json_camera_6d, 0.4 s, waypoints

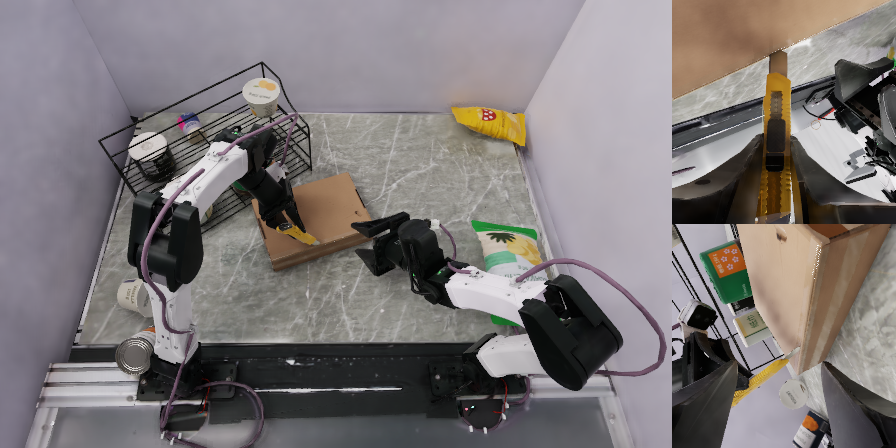R 57 31 972, -49 -38 79, 16 85 51, 69. L -86 11 946, 53 58 62, 83 -51 -23, 22. Camera 963, 2 -51 -86
{"right": {"position": [0.057, 0.031, 0.972], "rotation": [0.860, -0.372, 0.349, 0.159, 0.845, 0.510], "gripper": 0.069}, "left": {"position": [-0.086, 0.011, 0.946], "rotation": [-0.181, -0.639, 0.748, 0.831, -0.506, -0.230], "gripper": 0.022}}

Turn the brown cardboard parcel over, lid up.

{"right": {"position": [0.047, 0.028, 1.001], "rotation": [0.858, -0.377, 0.350, 0.136, 0.823, 0.552], "gripper": 0.070}, "left": {"position": [-0.086, 0.011, 0.946], "rotation": [-0.181, -0.638, 0.748, 0.831, -0.506, -0.231], "gripper": 0.000}}
